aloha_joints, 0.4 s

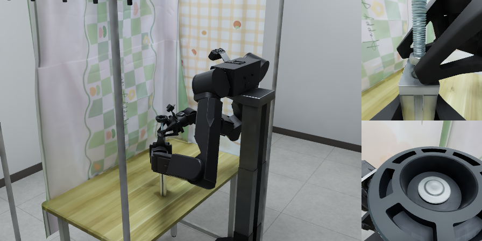R joints -18 3 67 -113 -14 -11 50, 272 189 324, 43 81 -39, 88 -47 1, 43. L joints -22 -37 -1 105 24 -45 15, 272 186 266, 55 -83 0, -83 -55 0, 30. Camera -742 1464 979, 54 -77 -34, -82 -58 0
[-0.380, -0.644, -0.017, 1.826, 0.413, -0.787, 0.258, 0.30, -0.313, 0.051, 1.168, -1.966, -0.242, -0.184, 0.865, 0.43]

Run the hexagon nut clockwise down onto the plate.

[-0.380, -0.644, -0.017, 1.826, 0.413, -0.787, 0.258, 0.00, -0.499, 0.146, 1.130, -1.868, -0.580, 0.123, 0.766, 0.44]
